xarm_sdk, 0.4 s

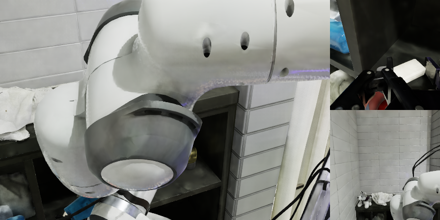R 634 -39 -269, 93 -8 -35, -9 -100 0, 50. Camera 71 422 441, 44 -74 -51, -86 -51 0
arm.set_servo_cartesian([633.6, -39.4, -269.2, 179.3, -69.7, -4.3])
arm.set_gripper_position(483)

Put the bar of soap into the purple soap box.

arm.set_servo_cartesian([584.1, -36.4, -173.6, 180.6, -65.7, -20.6])
arm.set_gripper_position(90)
